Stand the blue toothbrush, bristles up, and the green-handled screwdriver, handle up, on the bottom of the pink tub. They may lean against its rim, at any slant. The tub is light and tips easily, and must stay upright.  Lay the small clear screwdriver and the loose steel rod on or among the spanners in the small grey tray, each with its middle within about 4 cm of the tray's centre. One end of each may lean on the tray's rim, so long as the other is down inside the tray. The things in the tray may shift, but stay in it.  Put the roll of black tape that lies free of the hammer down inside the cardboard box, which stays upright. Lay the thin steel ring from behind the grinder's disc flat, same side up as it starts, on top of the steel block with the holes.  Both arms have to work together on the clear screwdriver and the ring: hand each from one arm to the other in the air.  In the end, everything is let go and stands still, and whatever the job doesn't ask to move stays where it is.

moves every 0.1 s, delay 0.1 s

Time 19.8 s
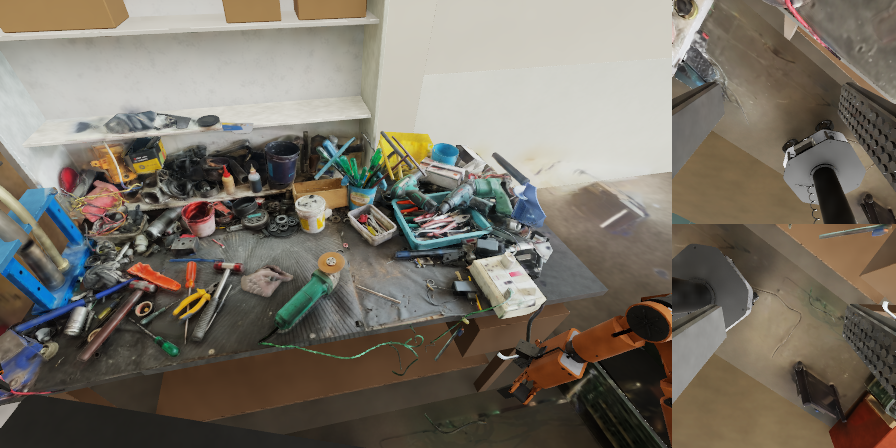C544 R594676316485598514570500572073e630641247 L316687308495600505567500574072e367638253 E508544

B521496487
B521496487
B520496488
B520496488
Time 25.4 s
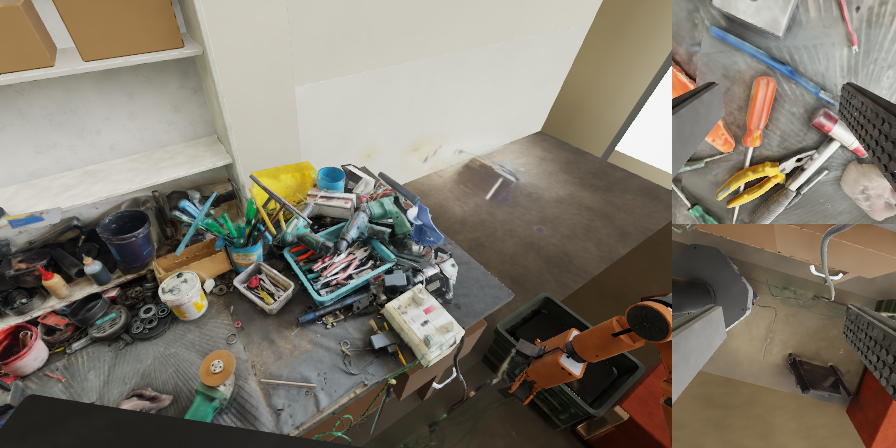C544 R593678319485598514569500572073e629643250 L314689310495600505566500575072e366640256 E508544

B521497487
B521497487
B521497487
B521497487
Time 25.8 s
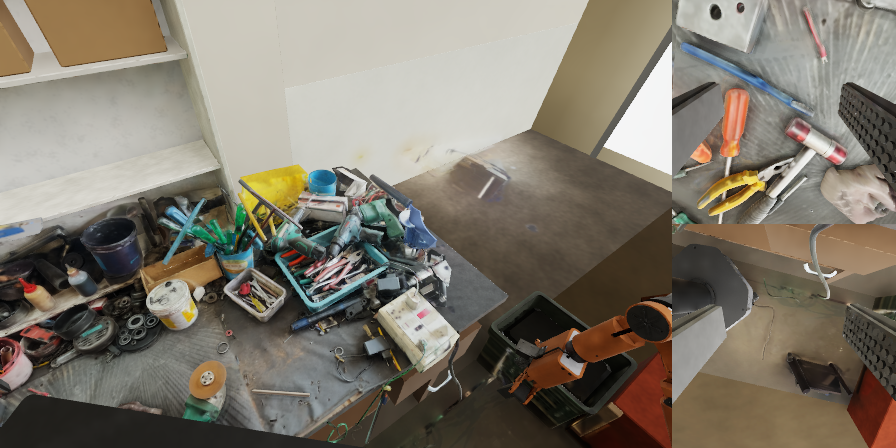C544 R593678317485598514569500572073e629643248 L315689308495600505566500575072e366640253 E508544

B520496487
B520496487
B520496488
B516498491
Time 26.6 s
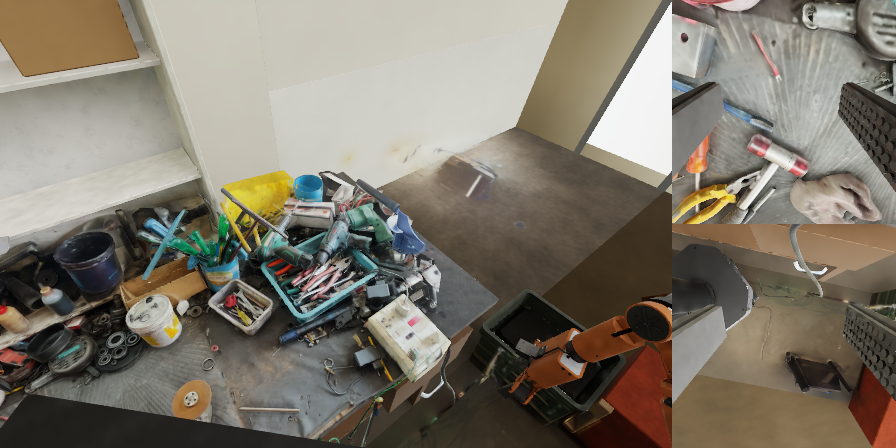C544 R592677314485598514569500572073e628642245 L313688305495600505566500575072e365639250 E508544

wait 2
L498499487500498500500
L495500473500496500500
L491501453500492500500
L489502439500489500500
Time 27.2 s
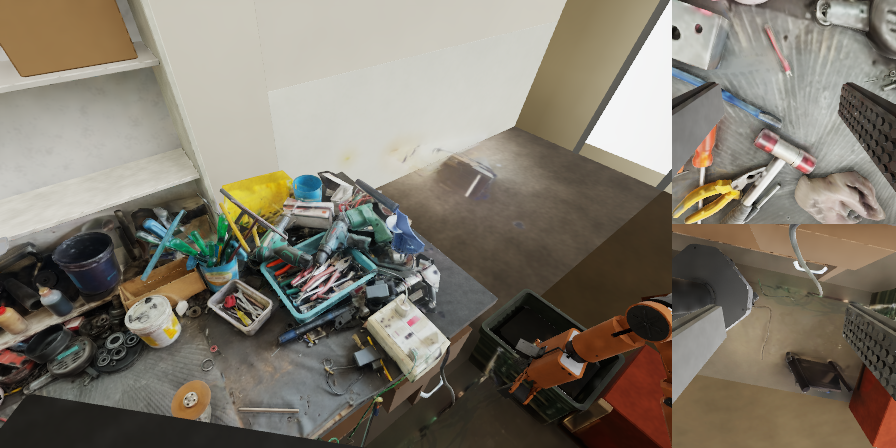C544 R591677314485598514569500572073e628642245 L311688298494600506562499578072e366640246 E508544

L488503433500489500500
L488502432500489500500
L488502431499488500500
L488502431499488500500
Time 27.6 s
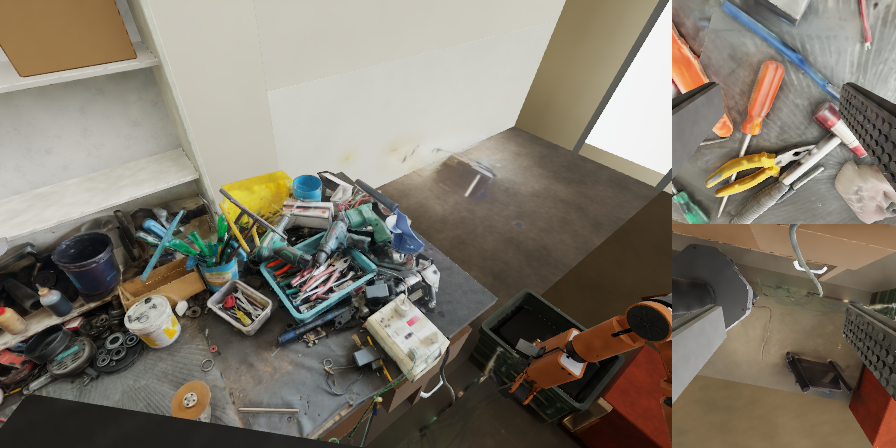C544 R591677314485598514569500572073e628642245 L306689270493600504549499587072e371641231 E508544

L488502431500488500500
L488503431500488500500
L489514440500491500500
L490525448500493500500
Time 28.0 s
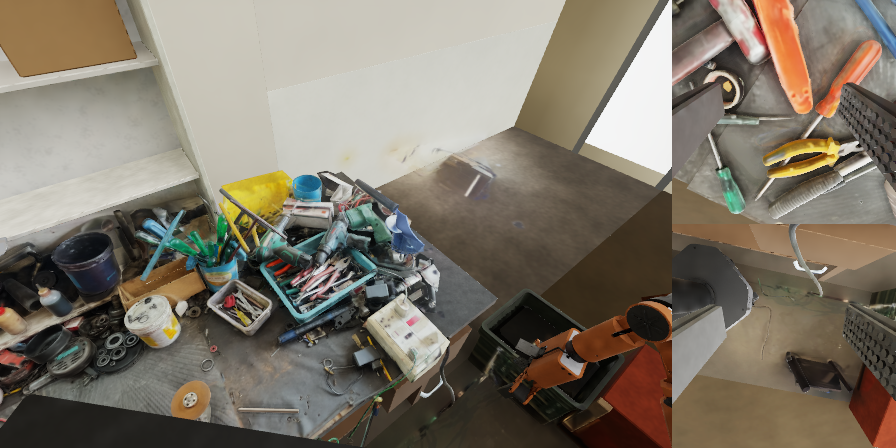C544 R591677314485598514569500572073e628642245 L301691242492600503533500594072e375639218 E508544

L494536463500496500500
L497542474
L499532484
L499520491
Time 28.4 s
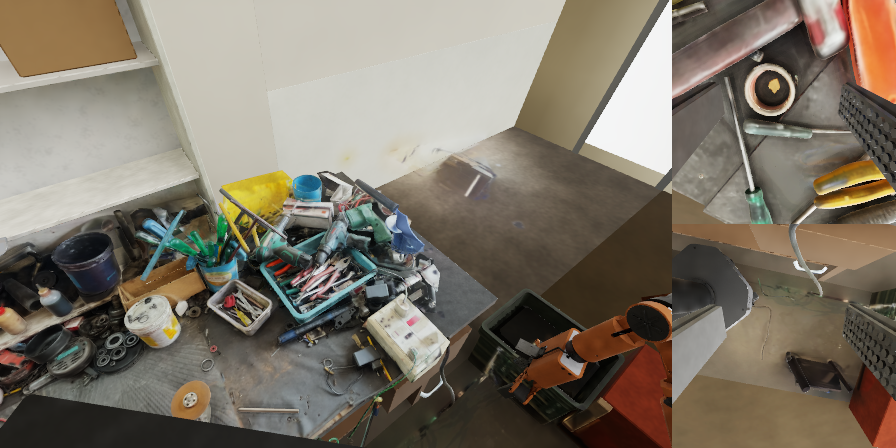C544 R591677314485598514569500572073e628642245 L299705227492600503528499596072e379639212 E508544

L499509496
L500502499
hold
hold
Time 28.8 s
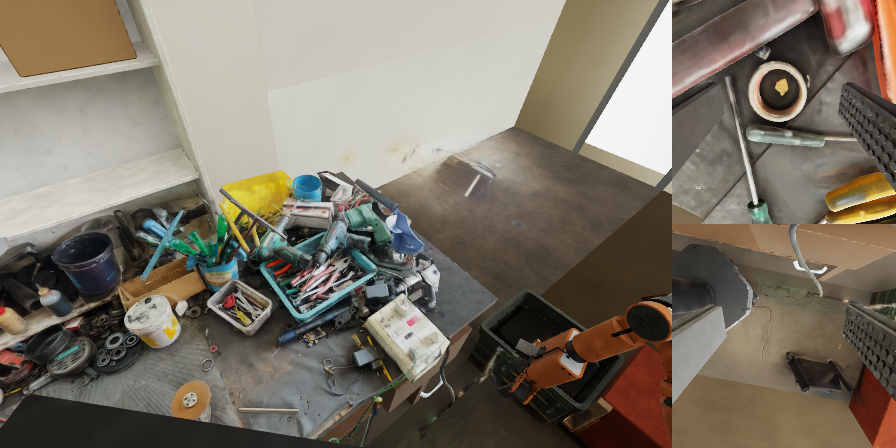C544 R591677314485598514569500572073e628642245 L298709226492600503528499596072e380639212 E508544

L502509497
L503518496
L503519497
L501516500
L500508500500499500460
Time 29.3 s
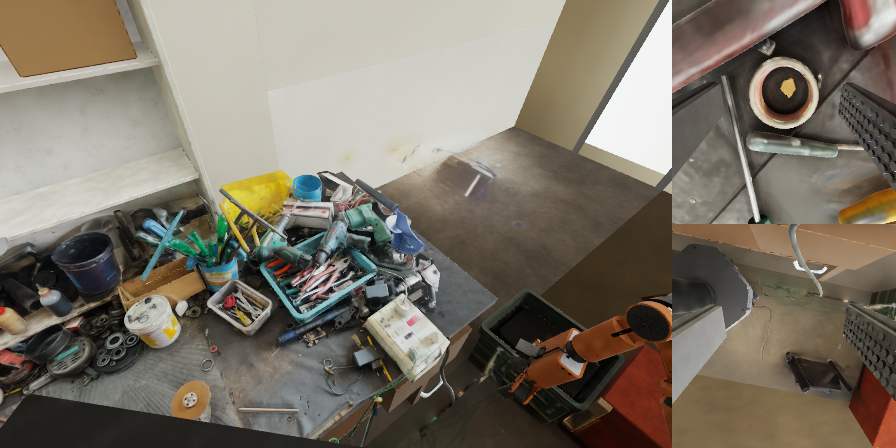C544 R591677314485598514569500572073e628642245 L299715225492600503528500596072e382640212 E508544

L500501500500499500460
L500499500500500500460
L500500500500500500460
L500500500500500500460
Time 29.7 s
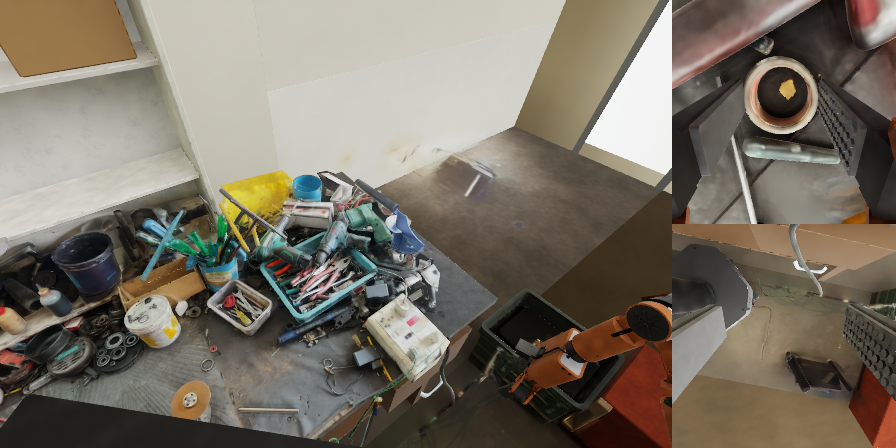C544 R591677314485598514569500572073e628642245 L299717225492600503528500596048e382640213 E508544

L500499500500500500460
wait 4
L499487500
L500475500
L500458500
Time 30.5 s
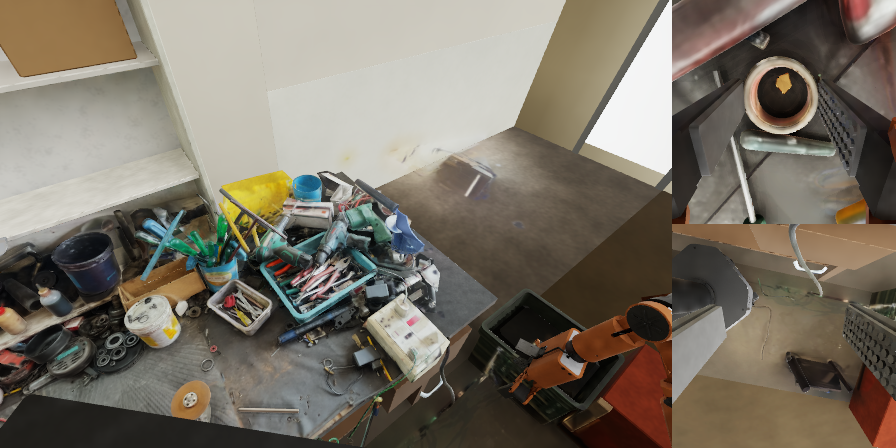C544 R591677314485598514569500572073e628642245 L300714225493600503528499596048e381640212 E508544

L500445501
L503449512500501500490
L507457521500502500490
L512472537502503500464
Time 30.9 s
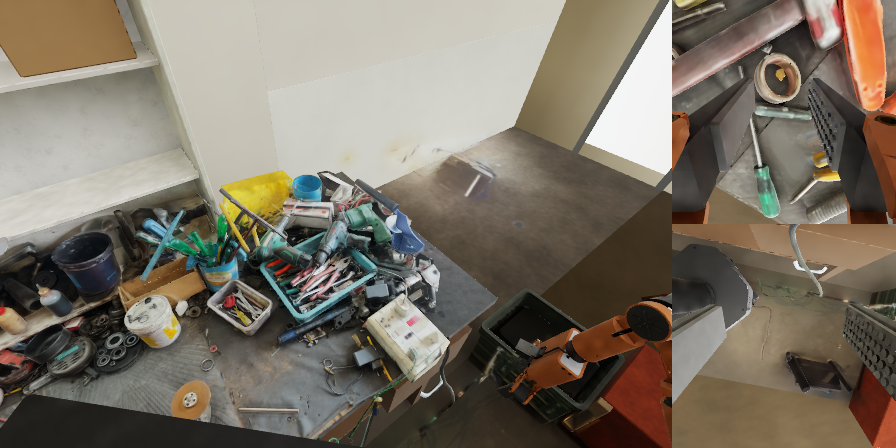C544 R591677314485598514569500572073e628642245 L301693227492600502529500596027e378638211 E508544

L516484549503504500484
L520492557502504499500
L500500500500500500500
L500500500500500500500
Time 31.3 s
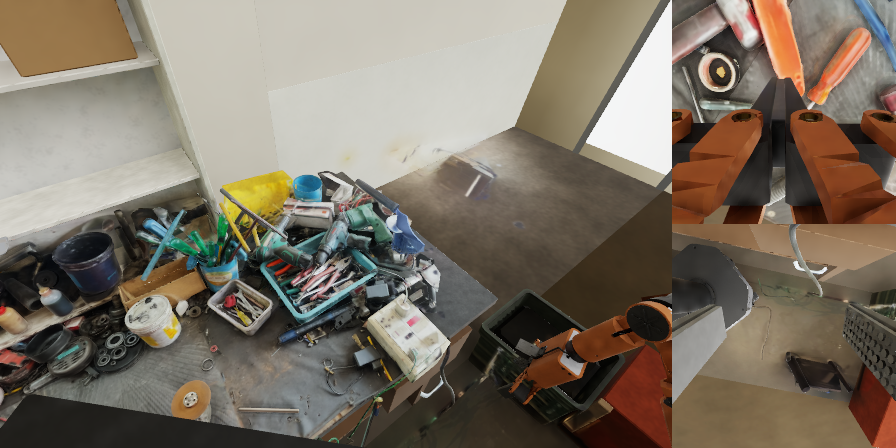C544 R592677314485598515569500572073e628642245 L306687246493600506533497594000e376640219 E508544

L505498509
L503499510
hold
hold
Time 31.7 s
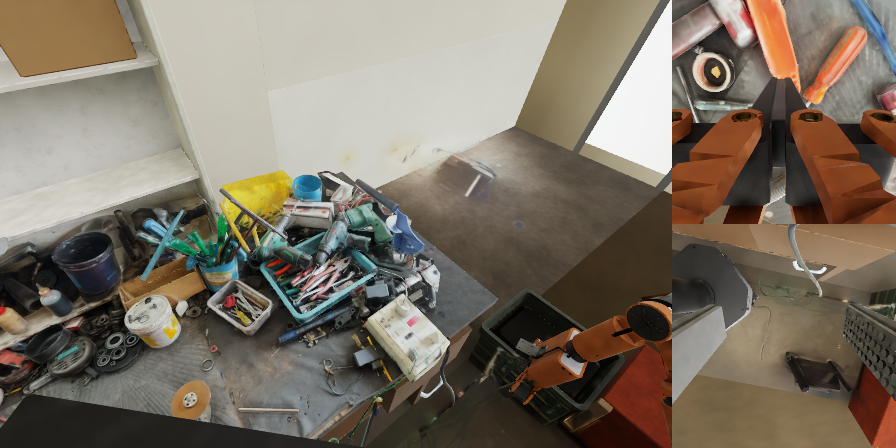C544 R592677314485598515569500572073e628642245 L307688247494600506533497594000e376640219 E508544

hold
L497502490500499500517
L493504482499499500517
L487508468498498500540
L482512458498497501540
L485523462499497501540
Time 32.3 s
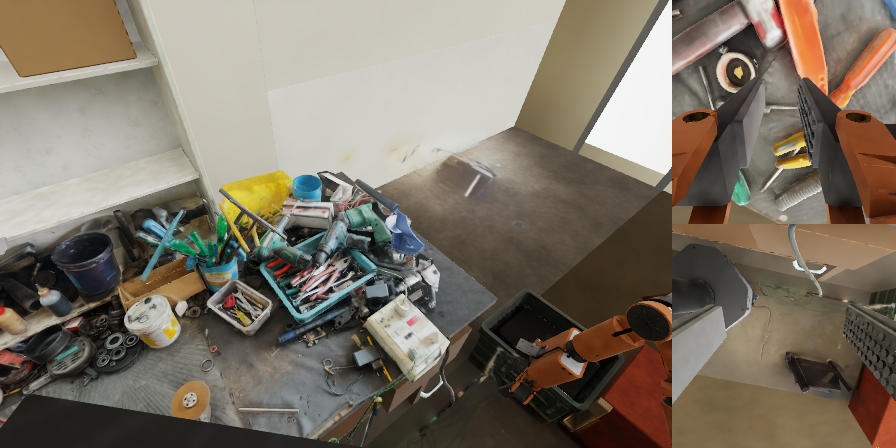C544 R592677314485598515569500572073e628642246 L303690236493600504531498595032e376639215 E508544

L489532471499498500530
L494535483499499500517
L497534492500499500508
L500525496
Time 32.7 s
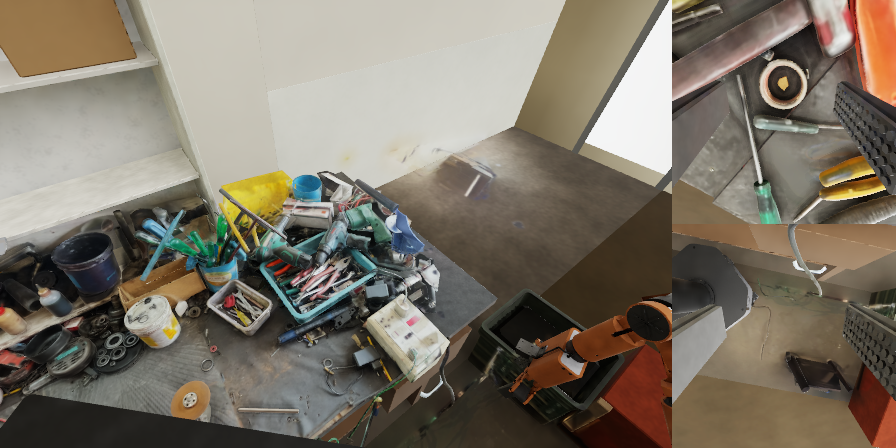C544 R592677314485598515569500572073e628642246 L298701226492600502528500596068e378638211 E508544

L500516498
L500507499
hold
hold
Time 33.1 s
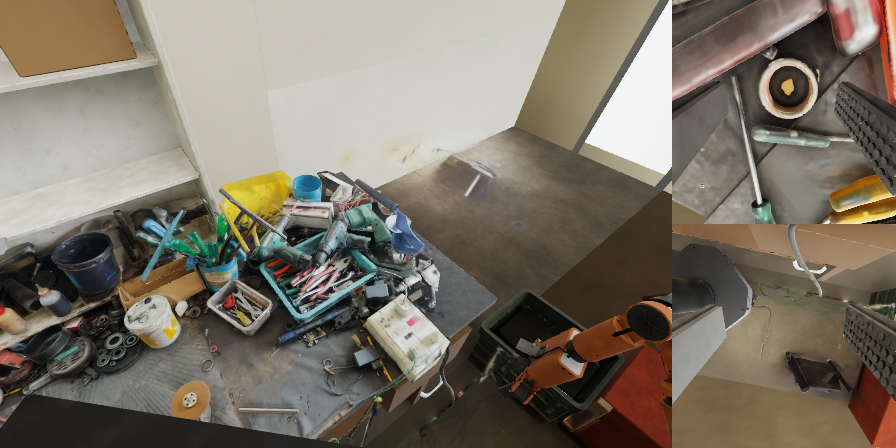C544 R592677314485598515569500572073e628642246 L298709225492600503527500596069e380639211 E508544

hold
L501508503
L503517505
L503518504
L501515501
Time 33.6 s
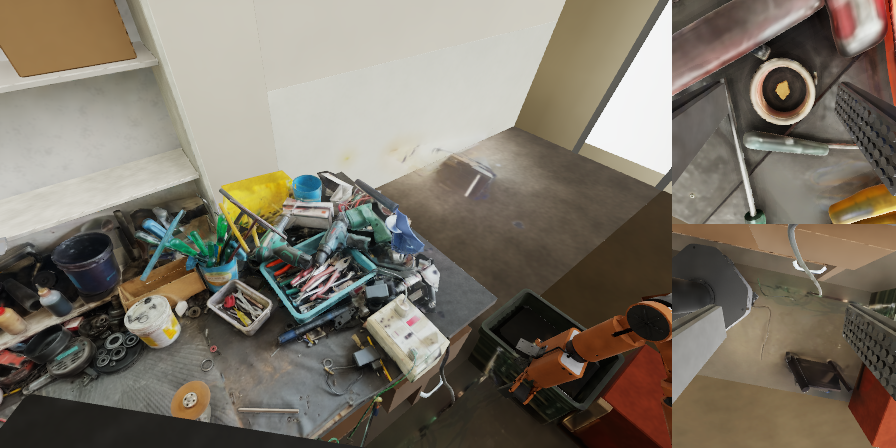C544 R592677314485598515569500572073e628642246 L298713226492600503527500596069e381639212 E508544

L500508500500501500460
L500502500500501500460
L500500500500500500460
L501500500500500500460
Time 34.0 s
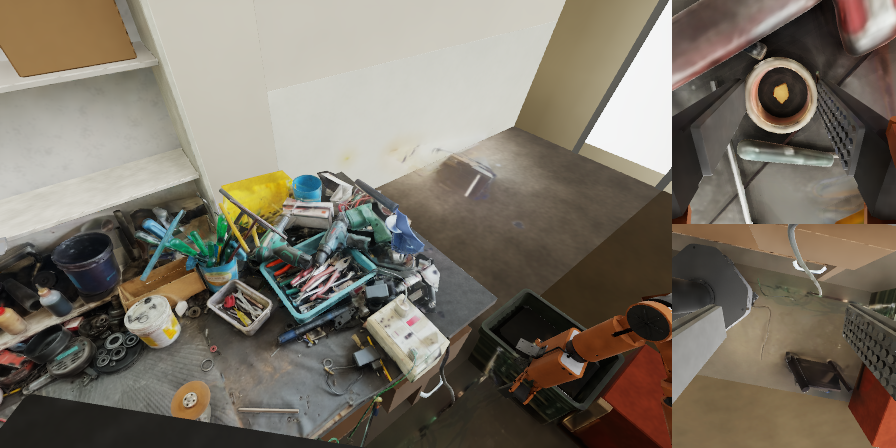C544 R592677314485598515569500572073e628642246 L298716226492600503528500596047e381640213 E508544

L500499500500500500460
L500499500500500500460
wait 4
L500488500
L500476500
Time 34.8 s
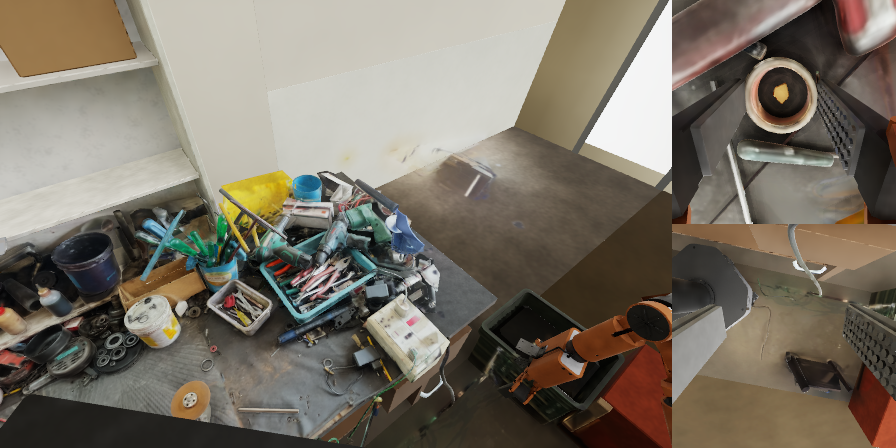C544 R592677314485598515569500572073e628642246 L299716226492600502529500596047e381640213 E508544

L500458501
L500445501
L503448511
L507456520501501500490
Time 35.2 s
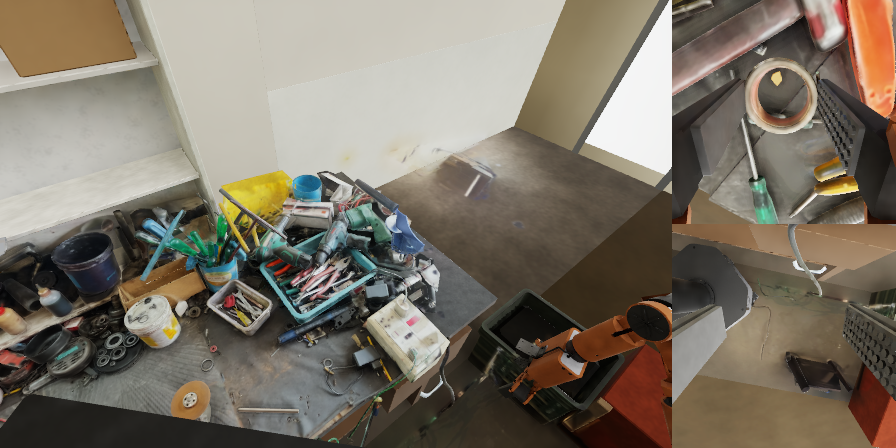C544 R592677314485598515569500572073e628642246 L300698227493600502529500596047e378638212 E508544

L512471536502503500490
L516483548502504500490
L520492557502504499490
L522495560503504499490
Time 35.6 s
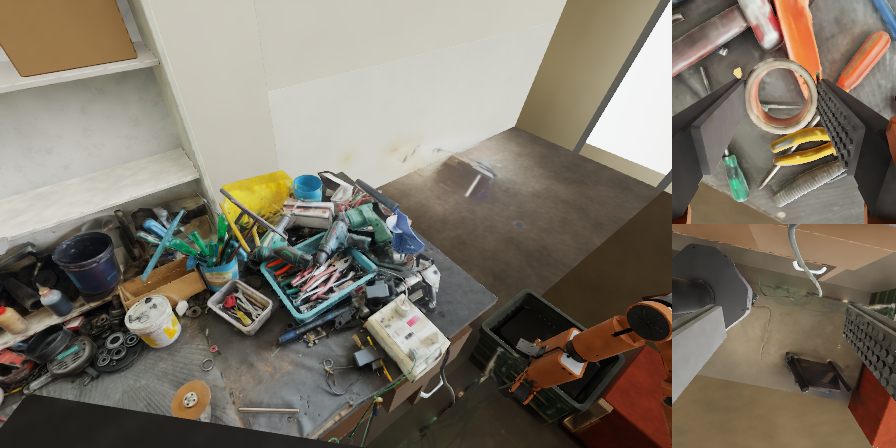C544 R592677314485598515569500572073e628642245 L305687243493600505532497595047e376639218 E508544

L522496562503505499490
L521496562503505499490
L521495562503504500490
L522495561502504500490
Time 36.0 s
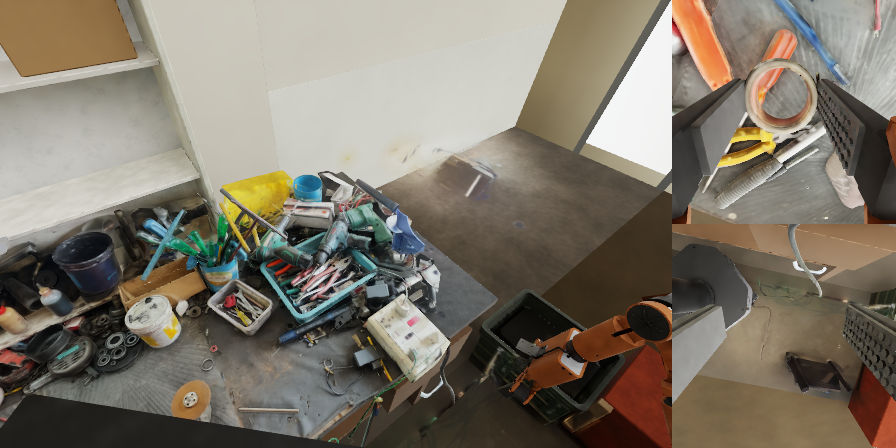C544 R592677314485598515569500572073e628642245 L314685269495599509538493592047e376643231 E508544

L522496561502505499490
L522496562503504499490
L522495562503504499490
L522495561503505500490
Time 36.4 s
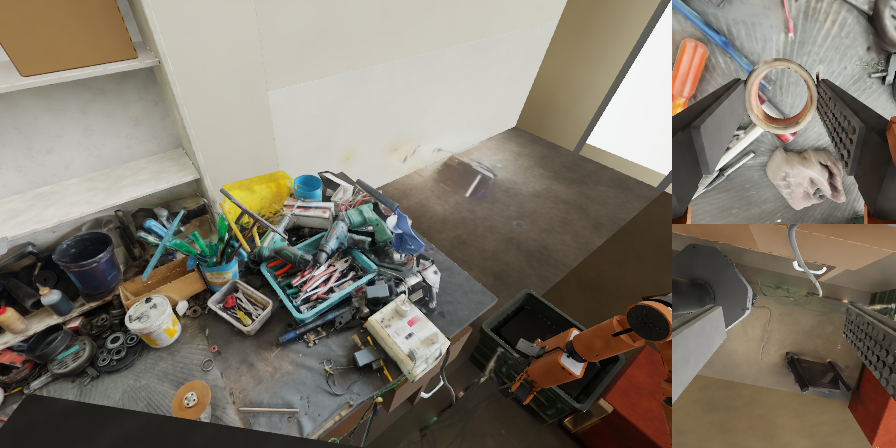C544 R592677314485598515569500572073e628642245 L323684295497599513543490590047e377645246 E508544

L522495561503504500490e509499543
L522495561503504499490e510497545
L522495563503504499490
L522495562503504499490
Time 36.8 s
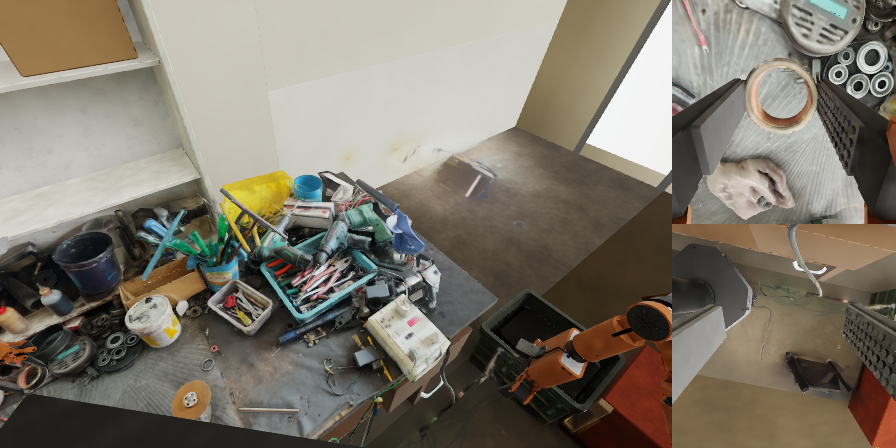C544 R592677314485598515569500572073e628642245 L332682321498599517549486586047e380644263 E508544

L522495561503504499490
L522495562503505500490
L523496558502504500490
L523497555502503499490
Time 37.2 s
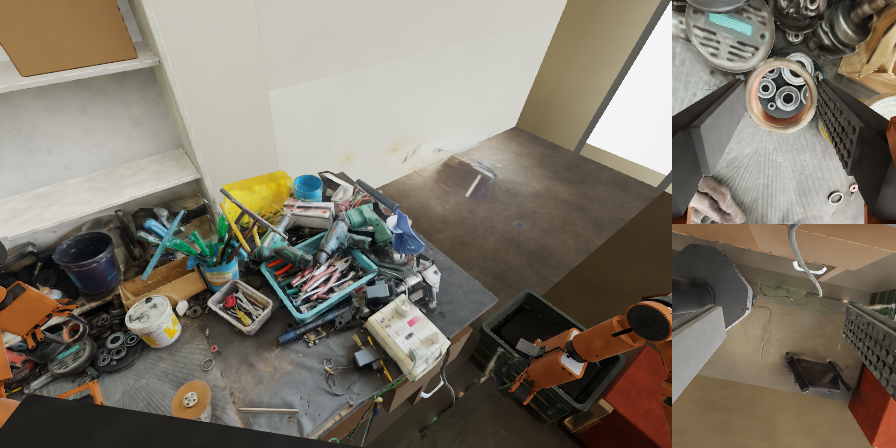C544 R592677314485598515569500572073e628642245 L342681346500598521554483583047e382641278 E508544

L523499550
L523500545
L525501544
L525501544
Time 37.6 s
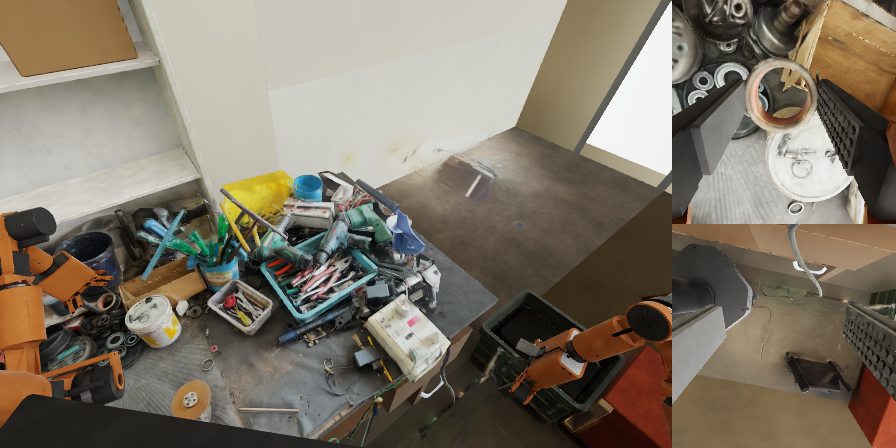C544 R592677314485598515569500572073e628642245 L351681366501598522555481581047e386636290 E508544

L524501541
L522501538
L516500528
L510499518
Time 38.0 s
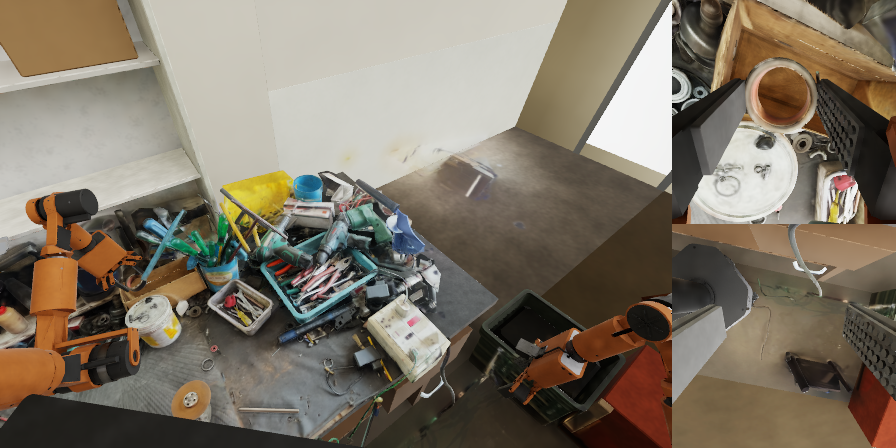C544 R592677314485598515569500572073e628642245 L361682383501598522555481581047e390632300 E508544

L504499508
L501499503
hold
hold
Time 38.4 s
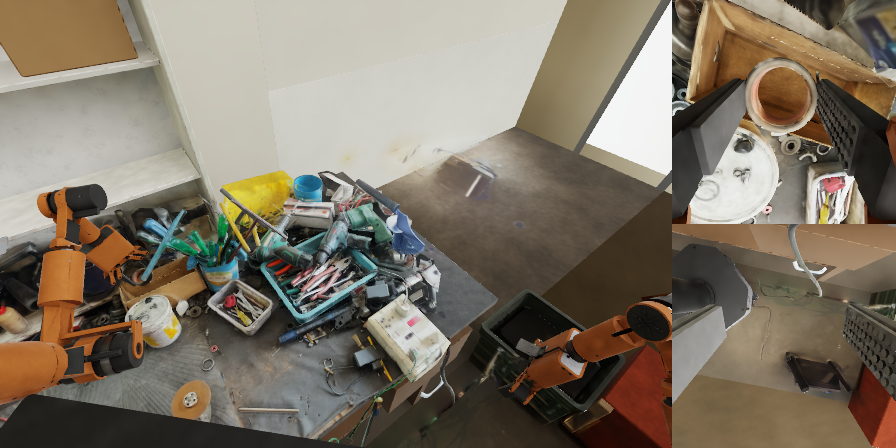C544 R592677314485598515569500572073e628642245 L362682386502598522555481581047e391630303 E508544

hold
L503510502499504500490
L506521504498509500490
L506528504497511500490
L504532504497512499490
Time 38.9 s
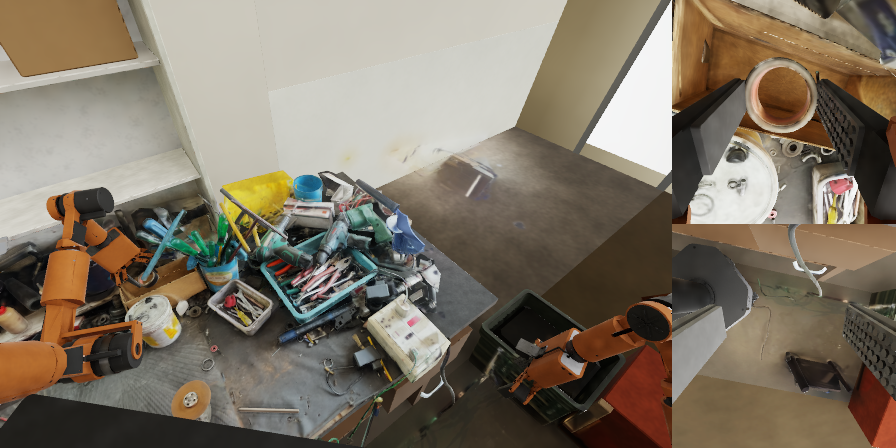C544 R592677314485598515569500572073e628642245 L364688387503598520562482577047e390629303 E508544

L503534504497513499490
L502534504497512499490
L503533504497512499490
L503533504497512500490
